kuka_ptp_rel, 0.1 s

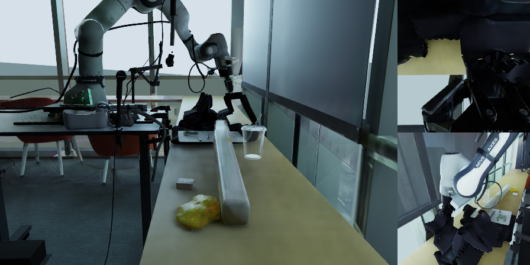R joints 28 44 -8 -96 -1 155 23, 694 254 172, 26 1 -97, -2 100 0, 31. Camera 512 -1566 365, 0 98 -22, 100 0 0

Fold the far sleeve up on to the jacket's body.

PTP_REL {A1 0.27, A2 -0.63, A3 -0.12, A4 -0.93, A5 -0.10, A6 0.29, A7 0.20}
GRIP(0.1)
